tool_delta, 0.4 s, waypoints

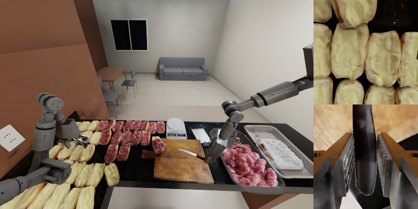R 290 590 333, -7 100 4, 50 0 86, 19. L -444 536 371, -2 100 3, 100 2 2, 81. Base. Camera 695, 0 55 83, 100 0 0

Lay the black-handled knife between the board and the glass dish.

R472505515496499550489 B500500500
